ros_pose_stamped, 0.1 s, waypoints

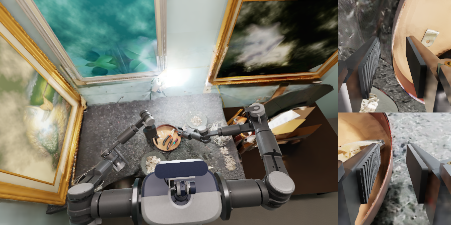R 559 -60 31, 60 47 -64, 62 -79 0, 26. L 450 129 30, -19 -12 -97, 50 -87 0, 26. Camera -100 41 1290, 55 -3 -84, -7 -100 -1
right_pose: {position: {x: 0.5592, y: -0.0597, z: 0.0307}, orientation: {x: -0.857, y: -0.295, z: -0.400, w: 0.139}}
right_gripper: {position: 0.0264}
left_pose: {position: {x: 0.4501, y: 0.1290, z: 0.0300}, orientation: {x: 0.960, y: 0.256, z: -0.109, w: 0.031}}
left_gripper: {position: 0.0264}

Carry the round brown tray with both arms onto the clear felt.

right_pose: {position: {x: 0.5590, y: -0.0593, z: 0.0310}, orientation: {x: -0.858, y: -0.293, z: -0.398, w: 0.140}}
right_gripper: {position: 0.0079}
left_pose: {position: {x: 0.4505, y: 0.1299, z: 0.0294}, orientation: {x: 0.960, y: 0.256, z: -0.106, w: 0.033}}
left_gripper: {position: 0.0070}
